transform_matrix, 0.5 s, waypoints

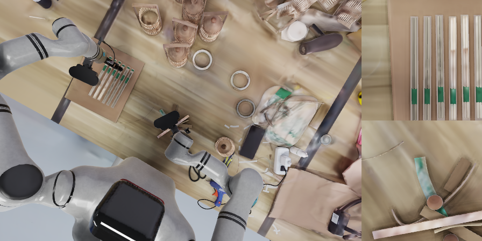R 200 -33 59, 0 0 -100, 82 -58 0, 36. L 312 368 121, 0 0 -100, -1 100 0, 65. Camera 295 20 961, -5 -3 -100, 50 -86 0
right matrix: 0.575 0.818 -0.002 0.200 0.818 -0.575 0.000 -0.033 -0.001 -0.002 -1.000 0.059; gripper: 0.036
left matrix: -1.000 -0.007 0.001 0.312 -0.007 1.000 0.003 0.368 -0.001 0.003 -1.000 0.121; gripper: 0.065

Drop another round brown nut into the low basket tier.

right matrix: 0.571 0.821 -0.003 0.204 0.821 -0.571 0.002 -0.023 0.000 -0.004 -1.000 0.016; gripper: 0.037
left matrix: -1.000 -0.007 0.001 0.312 -0.007 1.000 0.003 0.369 -0.001 0.003 -1.000 0.121
